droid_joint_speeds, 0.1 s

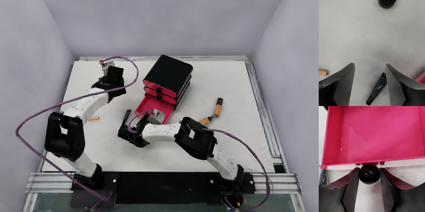R joints 69 131 91 -41 64 106, 294 76 43, 87 -25 -43, -43 -80 -41, 29. L joints -17 95 69 -25 -25 -27, 414 243 142, 68 25 -69, 33 -94 -1, 51. Camera -163 1 959, 51 2 -86, 1 -100 -2

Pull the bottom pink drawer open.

[0.05, 0.00, 0.01, -0.03, -0.02, 0.07, 1.00, 0.00, 0.00, 0.00, 0.00, 0.00, 0.00, 0.42]
